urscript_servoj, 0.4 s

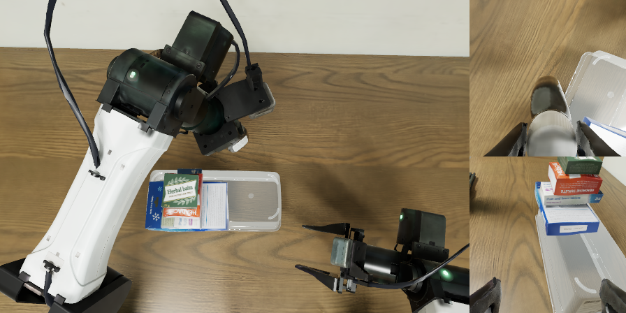R joints -10 63 37 -53 -72 -90, 198 -124 189, 23 92 -31, 97 -19 16, 66. L joints -27 119 138 -86 13 38, 390 18 273, 23 -36 -90, -91 -41 -8, 30. Camera 160 4 765, 34 1 -94, 3 -100 0
servoj([-0.1761, 1.0950, 0.6472, -0.9284, -1.2529, -1.5621]) # right
rq_move(77) # right
servoj([-0.4700, 2.0713, 2.3999, -1.4989, 0.2271, 0.6700]) # left
rq_move(175) # left

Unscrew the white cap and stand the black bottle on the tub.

rq_move(79) # right
servoj([-0.5664, 1.8917, 2.1260, -1.4163, 0.3465, 0.9552]) # left
rq_move(193) # left
